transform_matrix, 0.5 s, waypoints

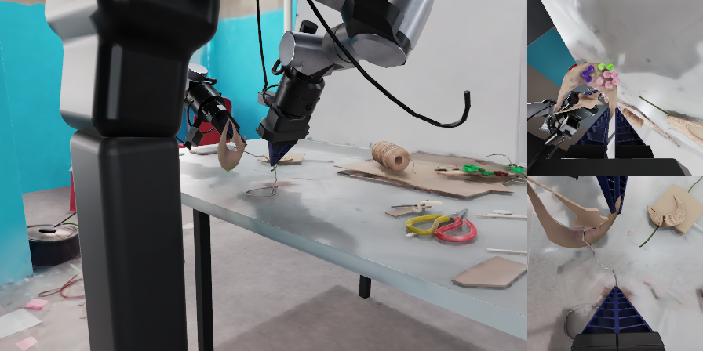R 304 -1 51, 8 58 -81, 99 -14 0, 2. L 325 139 77, -4 -85 -52, 72 33 -61, 12. Camera -375 -754 248, 64 74 -22, 76 -65 0
right matrix: 0.108 0.991 0.082 0.304 0.804 -0.136 0.579 -0.001 0.585 0.004 -0.811 0.051; gripper: 0.002
left matrix: -0.689 0.723 -0.043 0.325 0.403 0.332 -0.853 0.139 -0.603 -0.605 -0.520 0.077; gripper: 0.012

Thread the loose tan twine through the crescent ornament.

right matrix: 0.104 0.992 0.075 0.285 0.805 -0.128 0.580 0.031 0.584 0.000 -0.811 0.054; gripper: 0.000
left matrix: -0.689 0.723 -0.043 0.325 0.402 0.333 -0.853 0.139 -0.602 -0.605 -0.521 0.077; gripper: 0.000
